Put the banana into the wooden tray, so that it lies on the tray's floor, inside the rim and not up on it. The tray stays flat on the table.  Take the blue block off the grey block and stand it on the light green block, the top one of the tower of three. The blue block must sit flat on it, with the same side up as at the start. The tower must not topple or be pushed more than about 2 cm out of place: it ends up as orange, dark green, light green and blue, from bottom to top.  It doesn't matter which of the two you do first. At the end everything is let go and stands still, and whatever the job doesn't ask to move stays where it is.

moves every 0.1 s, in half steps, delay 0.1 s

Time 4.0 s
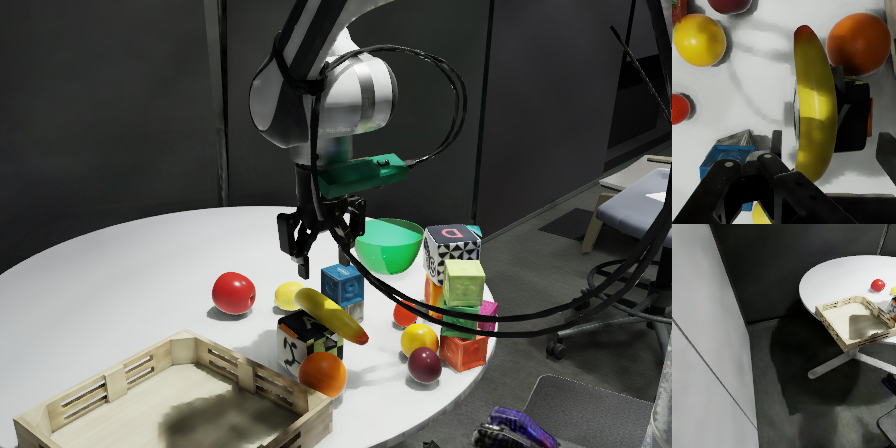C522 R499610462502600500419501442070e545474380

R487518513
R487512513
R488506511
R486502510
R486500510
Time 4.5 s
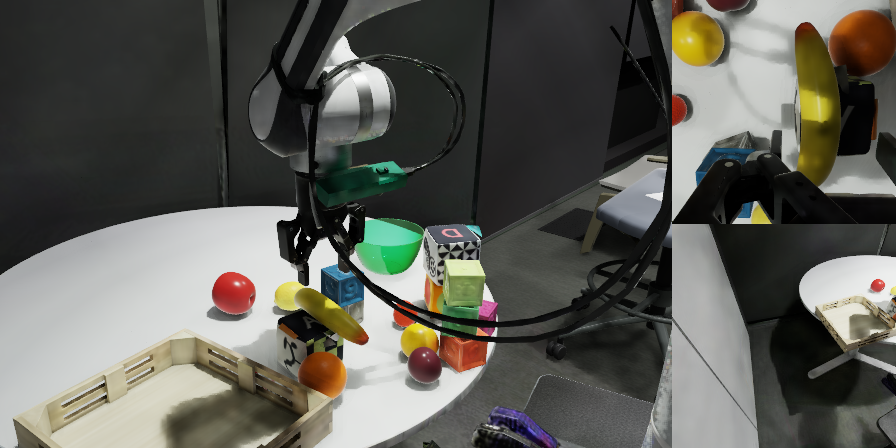C522 R499613462502600500419501442070e544476381

R488500511
R488500511
R491500509
R494500506
R497500503
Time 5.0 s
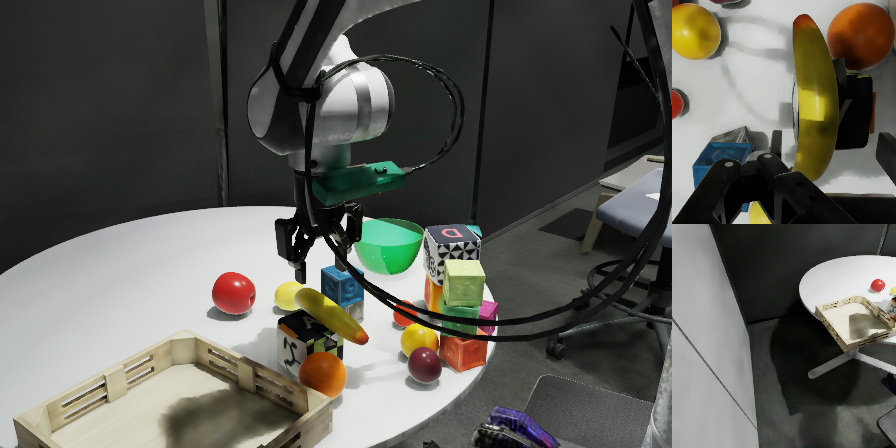C522 R497612464500600500419500441070e544476382

hold
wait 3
R500520500
R499540502
R499556502
R499560502
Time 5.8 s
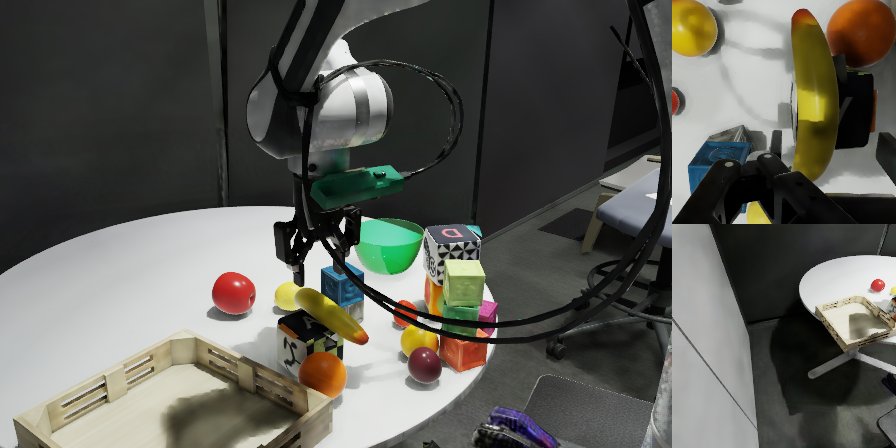C522 R497615464500600500419500441070e543477383

R499554504
R499540504
R498530506
R499522504
R499520504
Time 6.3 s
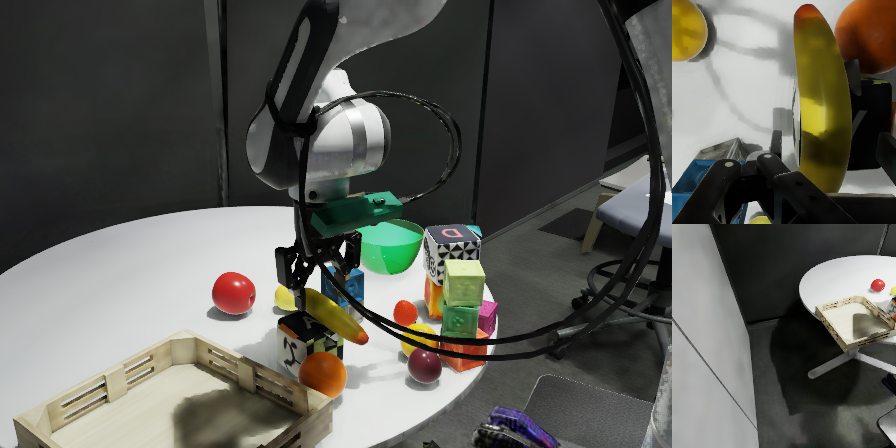C522 R497624464500600500419500441070e540482386

R497518501
R497520501
R497516501
R499512502
R499510502
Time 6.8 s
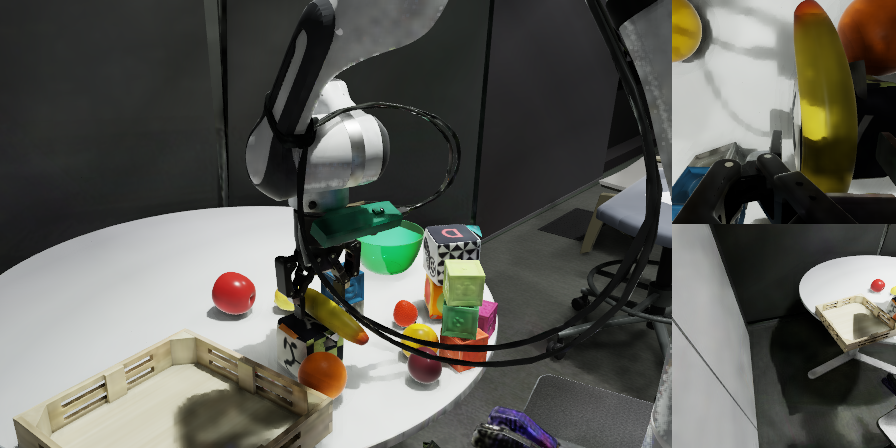C522 R497627464500600500419500441070e538484388

R499506502
R499504502
R499502502500500500460
R499500502500500500460
R499500502500500500460
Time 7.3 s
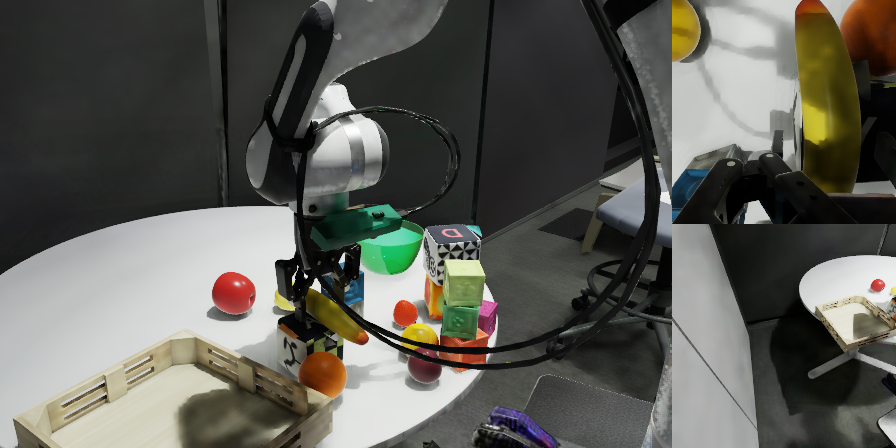C522 R497629464500600500419500441064e538484388

R500500500500500500460
R500500500500500500460
R500500500500500500460
R500500500500500500465
R501500498500500500466
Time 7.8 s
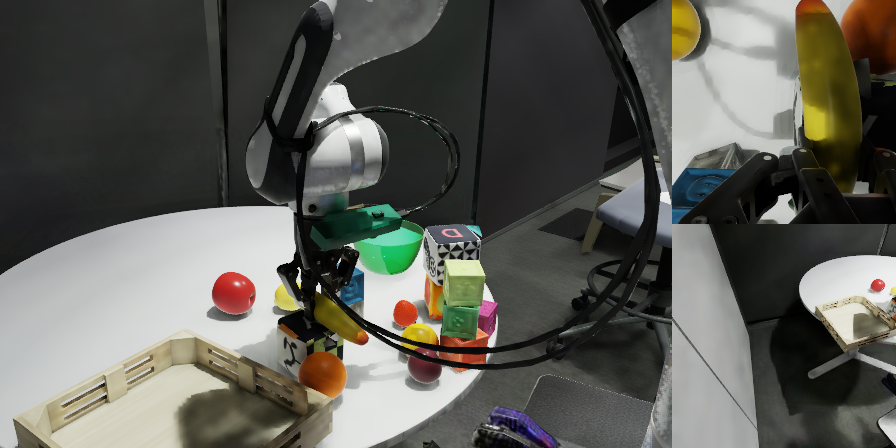C522 R497629464500600500419500441034e538484388

R501500498500500500466
R501500498500500500466
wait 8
R500470500
R500442500
R494398492
R491360484
R477364463
R466384442500502494490
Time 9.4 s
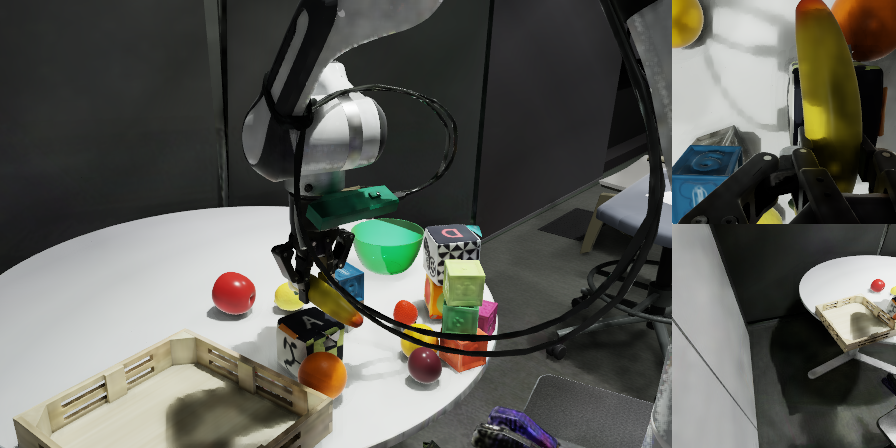C522 R494619465498600500420499441034e540480385

R461412428501502492490
R478446438501502492490
R477470437504504489490
R477484437506504487490
R466490430509504484490
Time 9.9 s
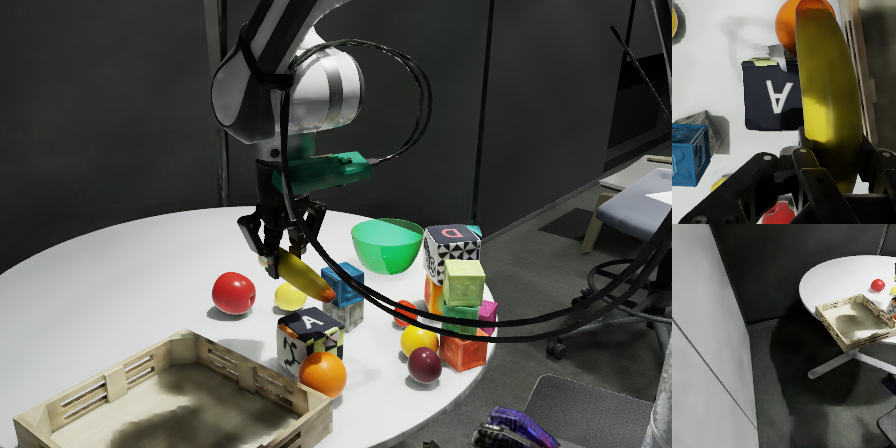C522 R483607456499600501420500440034e543474377

R473490442508504488490
R468490443511504487490
R468494445513504487490
R462496443515506486490
R472498453513504487490
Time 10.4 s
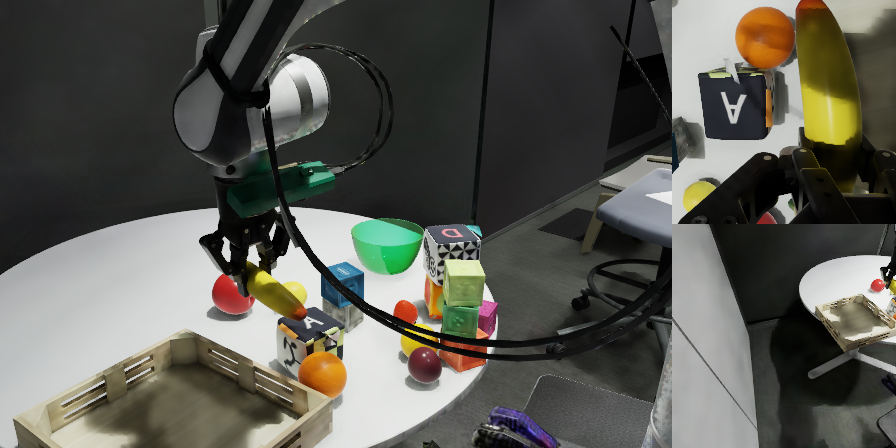C522 R474608444505600506420507440034e539474372

R469504454515504486490
R466510455516504484490
R459516453516506482490
R465512465513506485490
R462518468515506486490
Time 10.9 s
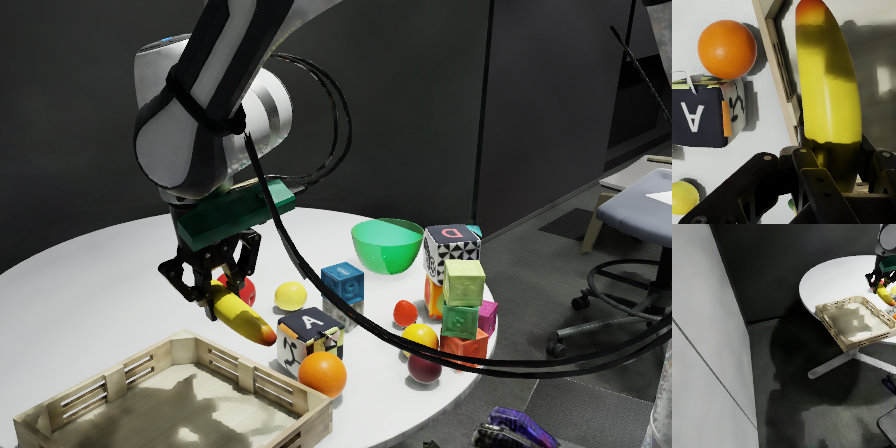C522 R464610430511599513421516441034e533476366

R460524474516506484490
R455532470519506481490
R463526479516504484490
R464538482518504485490
R468548487518504485490
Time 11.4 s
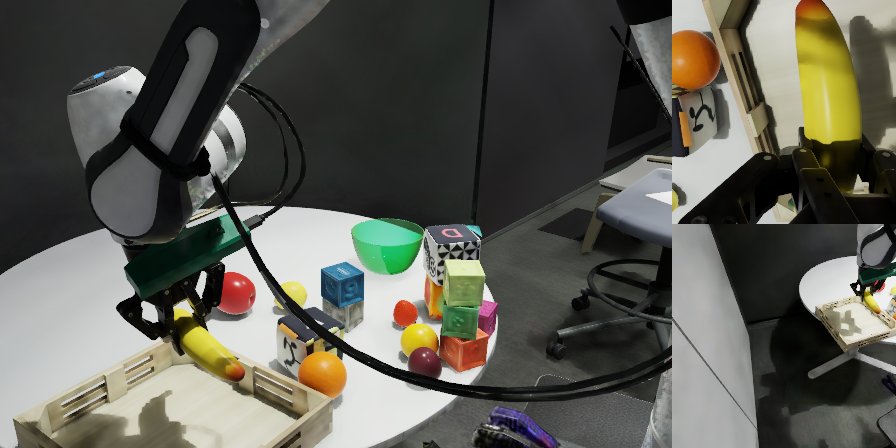C522 R456616422516597517422523442033e526480362

R468560487520504484490
R474546496518504485490
R478556503517504487490
R485556512515504488490
R491556516515504488490
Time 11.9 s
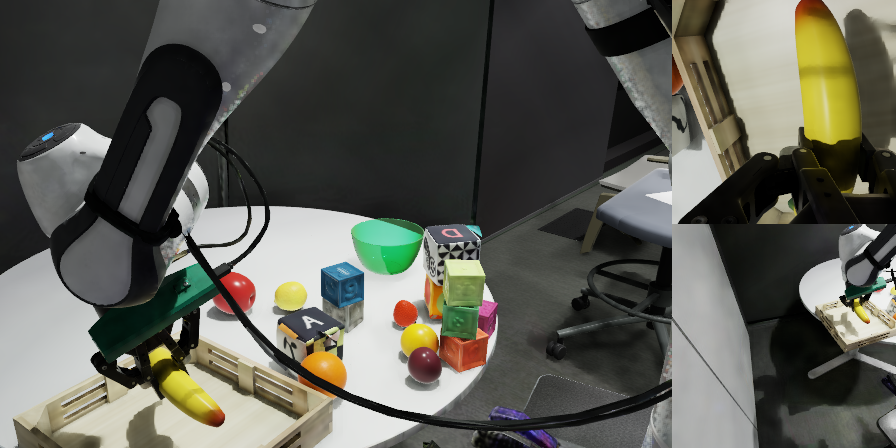C522 R451628416521595522423530444033e517489359

R490552518514504490490
R490534518513502492490
R490526518513502494490
R492518518512502496490
R494514519511502497490
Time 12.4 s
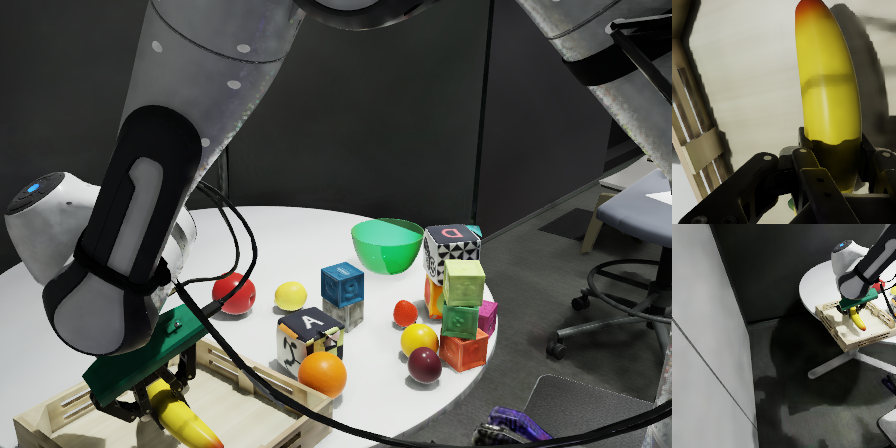C522 R450638416525594524424534445033e512497359

R496512520511502497490
R496510520511502499490
R494510519509502499490
R494510519509502499490
R494510517509502499490
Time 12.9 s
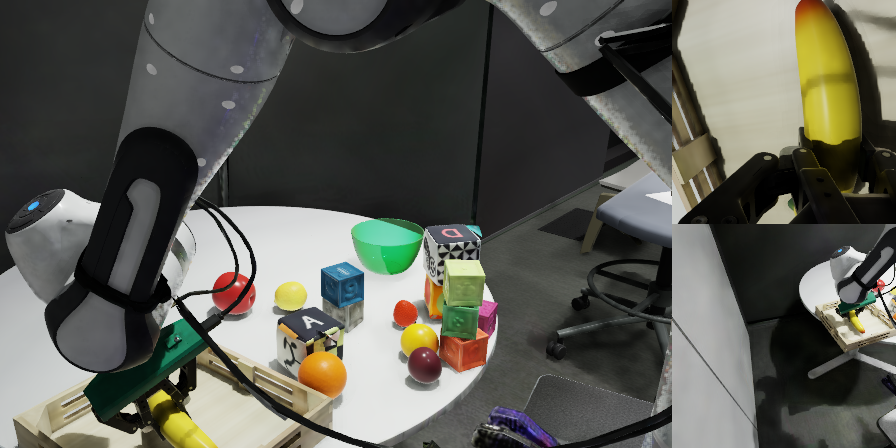C522 R450643416526593525424535446033e510500359

R494506517509502499490
R494502517509500499490
R494500517509500499490
R494498517509500499490
R495498515509500499490
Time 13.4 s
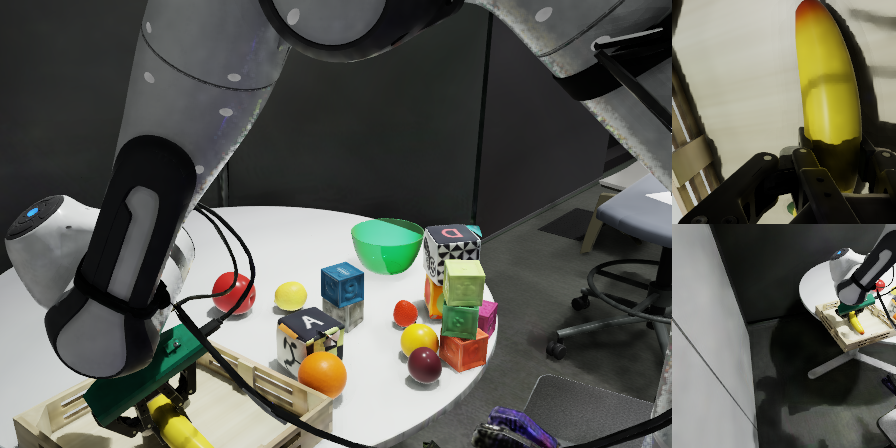C522 R450644416526593525424535446033e509501359

R497498516509500499490
R497496514507500498490
R499496510
R498494506
R501496503
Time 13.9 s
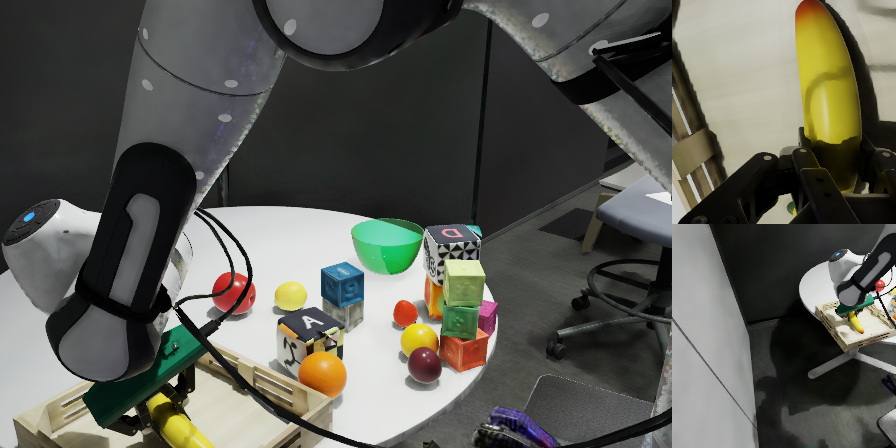C522 R449644418526593528424537447033e509502359

R502496501
R503496499
R503498499
R504498499
R505498497
R503498499
hold
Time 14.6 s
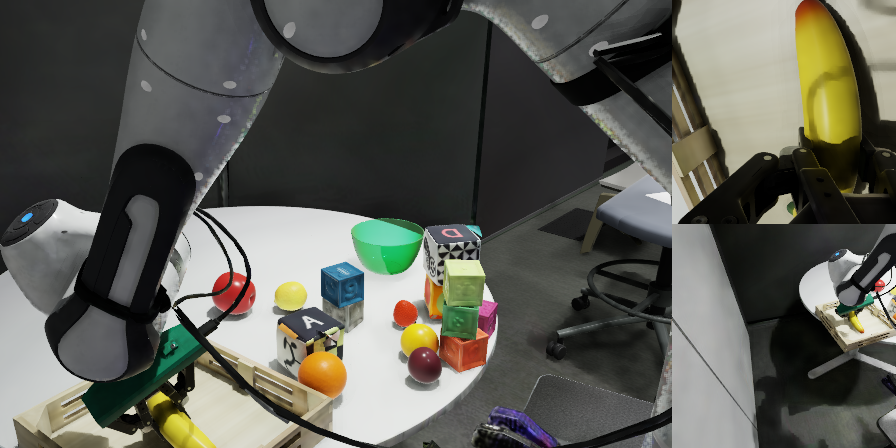C522 R449644418526592528424538447033e508502359

hold
hold
R501498498499500502537
R501498498499500502537
R501498498499500502537
